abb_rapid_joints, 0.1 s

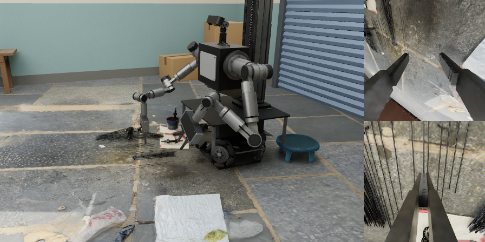R joints 137 -67 -136 -62 47 87 30, 401 -313 46, 1 4 -100, -12 -99 -5, 1. L joints -92 -67 120 -139 -34 94 125, 345 241 255, 26 -48 -84, -1 87 -50, 46. Camera 862 1675 937, -32 -88 -34, -94 34 0
T_ROB_R: MoveAbsJ [136.7,-67.1,-136.1,-61.9,47.5,87.2,30.3], vmax, fine, tool0;
T_ROB_R: g_MoveTo 0.9;
T_ROB_L: MoveAbsJ [-91.6,-67.2,119.7,-139.3,-33.6,94.1,125.3], vmax, fine, tool0;
T_ROB_L: g_MoveTo 46.2;

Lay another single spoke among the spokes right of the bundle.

T_ROB_R: MoveAbsJ [135.7,-66.4,-136.4,-58.3,47.8,83.3,27.6], vmax, fine, tool0;
T_ROB_R: g_MoveTo 0.0;
T_ROB_L: MoveAbsJ [-91.4,-67.3,119.9,-139.4,-33.5,94.1,125.3], vmax, fine, tool0;
T_ROB_L: g_MoveTo 46.9;
